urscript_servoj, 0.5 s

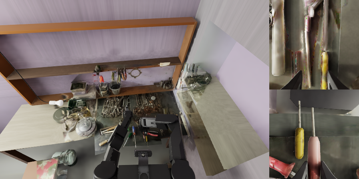R joints -80 10 116 -74 50 52 -62, 418 -54 68, -35 -4 -93, -9 100 -1, 17. L joints 51 2 -34 37 27 28 -61, 644 112 37, 38 6 -92, 12 -99 -2, 33. Camera -122 54 1273, 69 -2 -72, -2 -100 1
servoj([-1.4040, 0.1746, 2.0192, -1.2965, 0.8783, 0.9039, -1.0774]) # right
rq_move(212) # right
servoj([0.8907, 0.0379, -0.5992, 0.6513, 0.4755, 0.4906, -1.0611]) # left
rq_move(171) # left

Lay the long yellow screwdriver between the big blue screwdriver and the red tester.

servoj([-1.3731, 0.1632, 1.9910, -1.2843, 0.8938, 0.9149, -1.0801]) # right
rq_move(255) # right
servoj([0.8952, 0.0541, -0.5982, 0.6457, 0.4782, 0.4889, -1.0595]) # left
rq_move(168) # left
